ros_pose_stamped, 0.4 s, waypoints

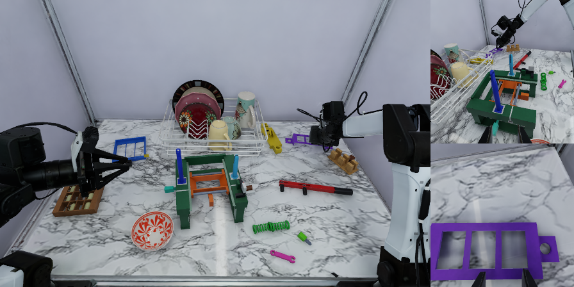R 556 -421 58, 69 -15 -71, -22 -98 0, 31. L 202 221 259, 43 -88 -19, -90 -42 -7, 24. Camera -186 11 652, 77 -1 -64, 0 -100 2
right_pose: {position: {x: 0.5565, y: -0.4210, z: 0.0579}, orientation: {x: 0.920, y: -0.103, z: 0.377, w: 0.041}}
right_gripper: {position: 0.0311}
left_pose: {position: {x: 0.2016, y: 0.2211, z: 0.2585}, orientation: {x: 0.639, y: -0.433, z: 0.549, w: 0.319}}
left_gripper: {position: 0.0239}

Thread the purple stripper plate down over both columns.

right_pose: {position: {x: 0.5836, y: -0.4259, z: 0.0293}, orientation: {x: 0.920, y: -0.100, z: 0.377, w: 0.039}}
right_gripper: {position: 0.0315}
left_pose: {position: {x: 0.2017, y: 0.2211, z: 0.2584}, orientation: {x: 0.639, y: -0.433, z: 0.549, w: 0.319}}
left_gripper: {position: 0.0244}
